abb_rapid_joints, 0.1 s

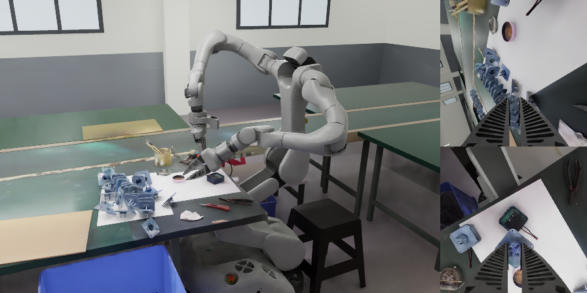R joints 38 -23 -141 -104 31 5 52, 427 -71 118, -9 6 -99, 52 86 0, 26. L joints 69 69 42 -134 44 17 -39, 555 96 118, 69 -39 -60, -38 51 -77, 18. Camera 965 1620 827, -32 -88 -34, -94 35 0
T_ROB_R: MoveAbsJ [38.3,-23.1,-140.5,-103.6,30.8,5.2,52.0], vmax, fine, tool0;
T_ROB_R: g_MoveTo 25.6;
T_ROB_L: MoveAbsJ [69.0,68.7,42.1,-134.2,43.8,17.4,-38.7], vmax, fine, tool0;
T_ROB_L: g_MoveTo 17.9;

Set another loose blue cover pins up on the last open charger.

T_ROB_R: MoveAbsJ [38.3,-22.9,-140.6,-103.6,30.8,5.0,52.1], vmax, fine, tool0;
T_ROB_R: g_MoveTo 19.6;
T_ROB_L: MoveAbsJ [65.7,63.5,42.9,-131.2,45.9,18.0,-47.0], vmax, fine, tool0;
T_ROB_L: g_MoveTo 17.6;
